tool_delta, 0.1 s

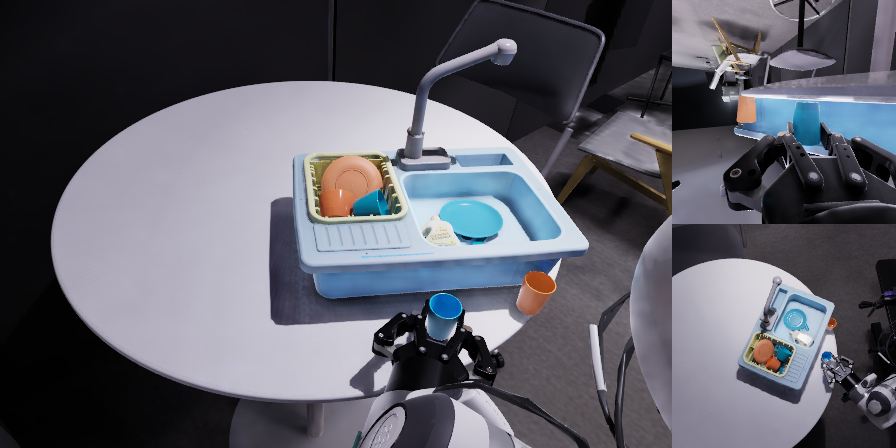R 148 458 362, 36 19 91, -93 2 36, 40. Camera 502, 2 65 76, 100 -3 0

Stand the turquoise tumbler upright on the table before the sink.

R497500499499499500461
